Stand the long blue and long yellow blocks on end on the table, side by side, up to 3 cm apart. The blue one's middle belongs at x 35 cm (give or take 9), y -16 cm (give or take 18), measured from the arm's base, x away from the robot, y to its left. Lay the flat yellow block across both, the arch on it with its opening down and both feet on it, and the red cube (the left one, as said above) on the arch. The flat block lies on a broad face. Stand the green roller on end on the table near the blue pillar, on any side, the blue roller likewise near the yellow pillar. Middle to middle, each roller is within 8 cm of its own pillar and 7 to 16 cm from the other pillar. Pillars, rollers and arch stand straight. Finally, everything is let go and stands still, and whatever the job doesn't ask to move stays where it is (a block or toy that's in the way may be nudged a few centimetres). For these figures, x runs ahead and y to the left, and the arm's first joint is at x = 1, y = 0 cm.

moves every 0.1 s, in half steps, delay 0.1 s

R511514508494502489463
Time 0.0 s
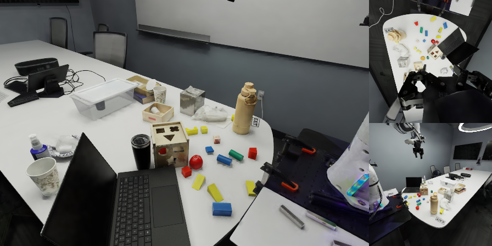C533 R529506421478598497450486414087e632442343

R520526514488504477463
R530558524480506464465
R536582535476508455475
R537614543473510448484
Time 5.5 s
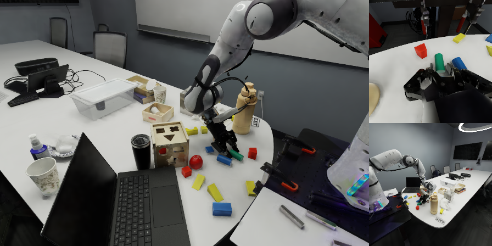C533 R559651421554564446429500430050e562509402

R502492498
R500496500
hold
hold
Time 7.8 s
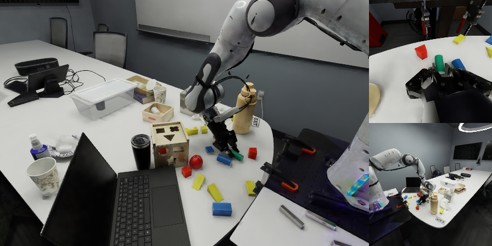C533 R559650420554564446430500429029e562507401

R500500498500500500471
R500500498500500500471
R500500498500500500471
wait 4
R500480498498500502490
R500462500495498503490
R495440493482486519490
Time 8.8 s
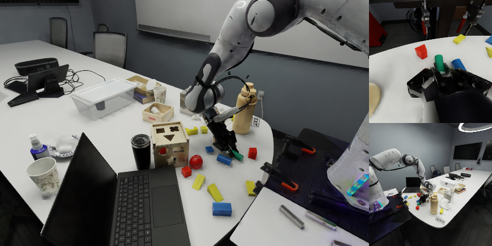C533 R559649421554565446431498428029e563506401

R490420488469476535490
R486412475459468547490
R482412464451464556490
R483422458451462560490
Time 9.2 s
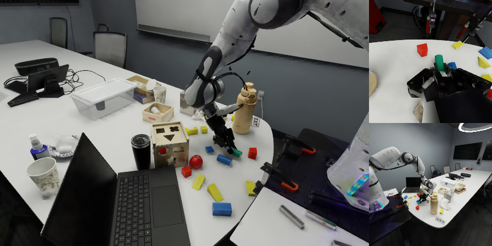C533 R555642419549566443448470420029e566501402

R483432456452460562490
R483442456456458565490
R479450458459456568490
R477460459465456571490
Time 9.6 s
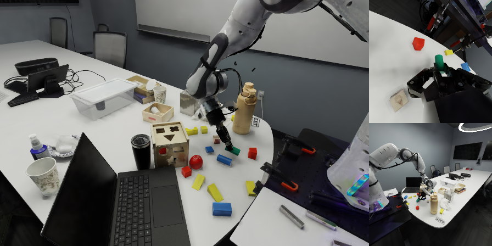C533 R552637414541566437475442422029e572495405

R477464459468456574490
R477468461472456574490
R477470461474456577490
R476474463478456577490
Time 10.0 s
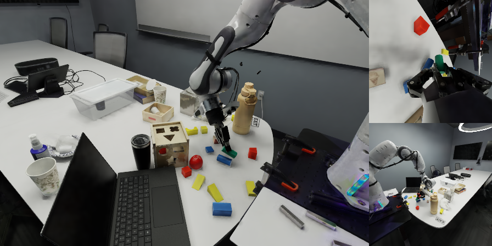C533 R547636409531569434516428432029e578491408

R474476463480456578490
R474480463484456578490
R474482463488456579490
R476486465492456580490
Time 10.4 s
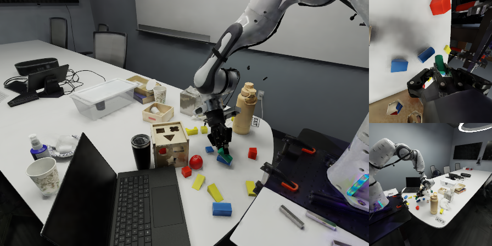C533 R542637404519571433556436448029e585489411

R478488466496456581490
R479492470500454579490
R481498472502454580490
R484502477505458572490
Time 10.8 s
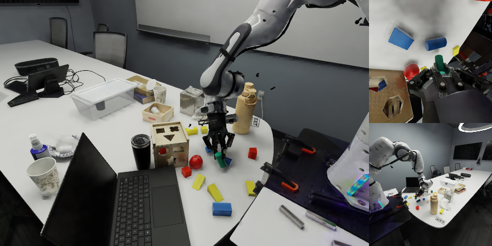C533 R538638399505574433586463465029e592489414

R487510481507462564490
R490516488508468554490
R491520492508472548490
R493512495506480534490
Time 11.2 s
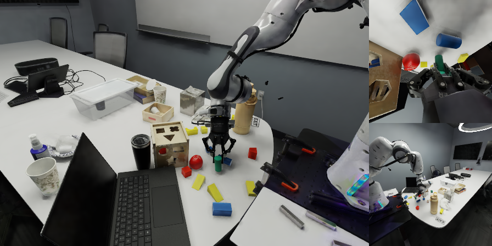C533 R536642397494576435597490480029e598491417

R494502499504488521490
R496494501504492513490
R495488503505494507490
R495486503505496507490
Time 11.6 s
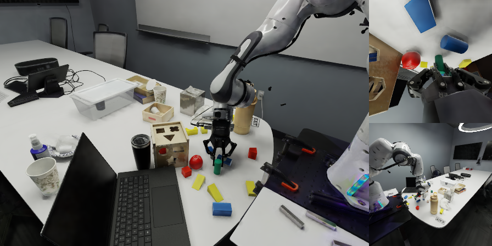C533 R536644396491576435599497484029e600493419

R497486504505496505490
R499488504
R504490503
R506492503
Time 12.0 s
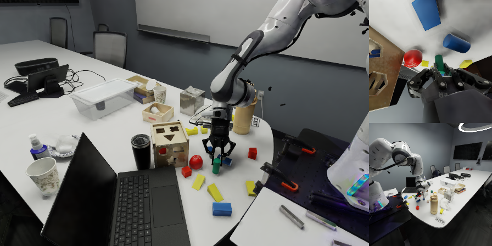C533 R535643396490576436599500485029e602493419

R506494501
R504494501
R502496500
hold
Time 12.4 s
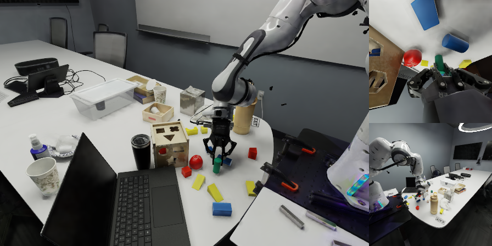C533 R536642397490577436599500485029e602492419

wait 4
R498508500
R498514498
R498514498
R498518500
R498520500
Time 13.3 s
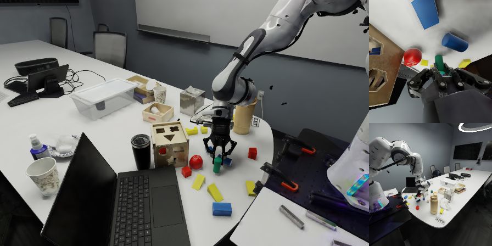C533 R536642396491577437599500486029e602492419

R500520500
R498518500
R498518500
R498518500
R498518500
R496516499
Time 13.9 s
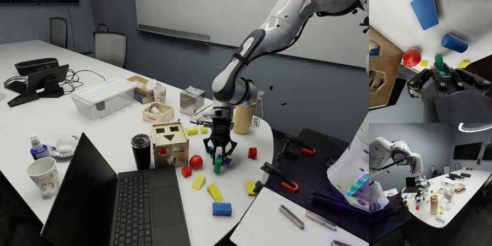C533 R536643396491577437599500486029e602493419

R494512501
R493508503
R495504505
R497500506
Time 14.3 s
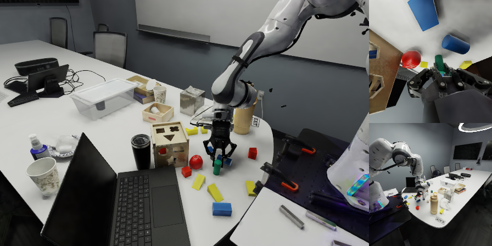C533 R535644396491577437599500485029e601494420

hold
hold
hold
hold
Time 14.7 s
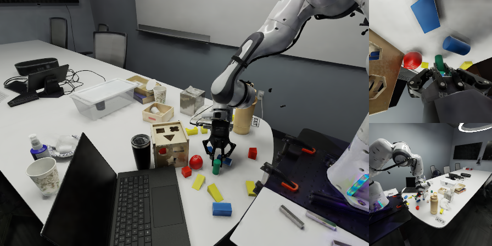C533 R535644397490577437599500485029e601494420

hold
R502498498500500500522
R502498498500500500522
R502498498500500500522
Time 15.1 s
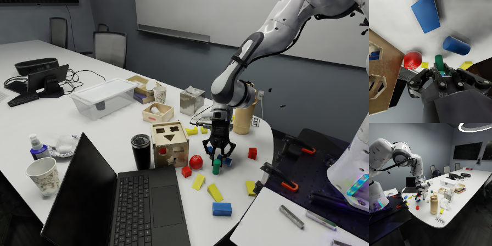C533 R535644397491577437599500485035e601494420

R502498498500500500515
R503498496500500500506
hold
hold
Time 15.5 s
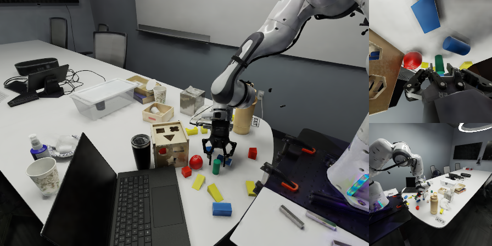C533 R535644396491577437599500485051e601494420

hold
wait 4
R500480502
R500460502
R500438502500502498500
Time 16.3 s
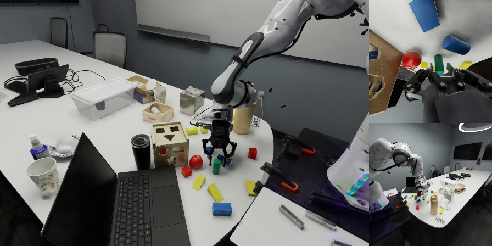C533 R535644396491577437599500485051e601493419

R502418502499504494500
R507420505497518471500
R511430508497530451500
R510448512497542436500
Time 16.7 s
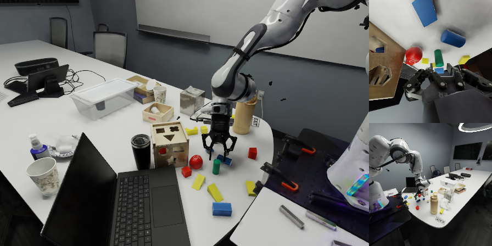C533 R536635397496578437596485476050e599486416

R505464515501546429500
R500476522505548426500
R495484528509550426500
R493488529513550429500
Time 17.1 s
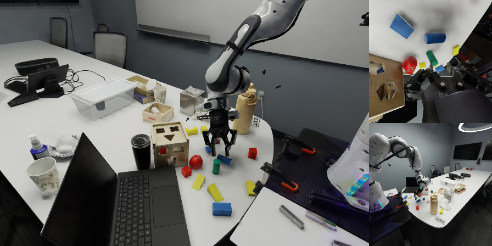C533 R538633400511579439576454454050e591482410

R494492531517552430500
R494496531520554433500
R494498531522554433500
R494500531526554436500
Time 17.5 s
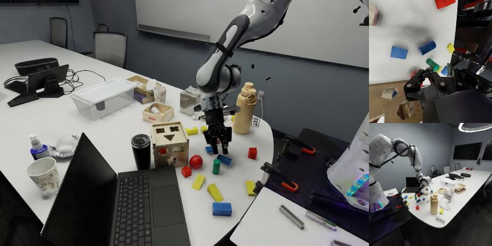C533 R540634404524580445542440432050e581482405

R492502531530554436500
R493508529535556439500
R493514529537556440500
R495520528541556444500
